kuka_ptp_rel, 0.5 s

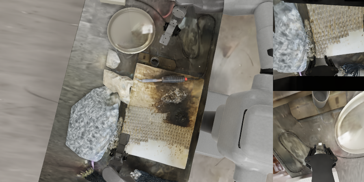R joints 15 66 -29 -89 -9 20 73, 360 -397 6, 4 17 -99, 98 -20 0, 31. L joints -69 48 87 -76 -6 21 -70, 462 267 18, -1 -17 -99, -100 6 0, 39. Camera 432 45 1312, 2 -8 -100, -97 -25 0

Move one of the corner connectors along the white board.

R: GRIP(30.1)
L: PTP_REL {A1 -3.20, A2 0.03, A3 5.07, A4 0.47, A5 -4.04, A6 -0.43, A7 2.65}
